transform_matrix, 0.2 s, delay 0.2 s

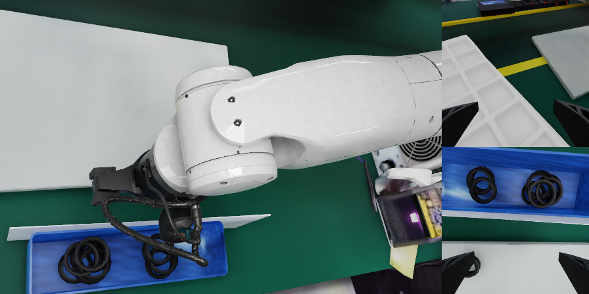R 263 12 160, 0 0 -100, -3 100 0, 89. L 261 411 155, 76 -33 -56, -39 -92 1, 90. Camera 146 188 717, 27 -47 -84, -14 -88 45
right matrix: -1.000 -0.031 -0.003 0.263 -0.031 1.000 0.004 0.012 0.003 0.004 -1.000 0.160; gripper: 0.089
left matrix: 0.523 -0.391 0.757 0.261 -0.213 -0.920 -0.329 0.411 0.825 0.011 -0.565 0.155; gripper: 0.090

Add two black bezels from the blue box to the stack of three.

right matrix: -1.000 0.029 0.003 0.198 0.029 1.000 0.004 0.065 -0.003 0.004 -1.000 0.111; gripper: 0.084
